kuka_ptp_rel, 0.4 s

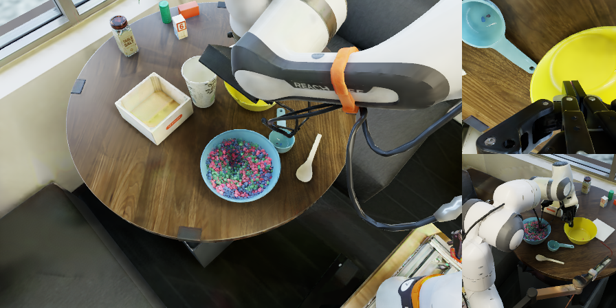R joints -24 2 28 -115 -18 118 95, 573 -26 116, 4 -24 -97, 99 11 1, 4. Camera 264 332 666, 35 -30 -89, -64 -77 0

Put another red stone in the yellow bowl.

PTP_REL {A1 0.38, A2 8.12, A3 -2.59, A4 4.41, A5 -4.84, A6 3.47, A7 -1.52}
GRIP(0.0)
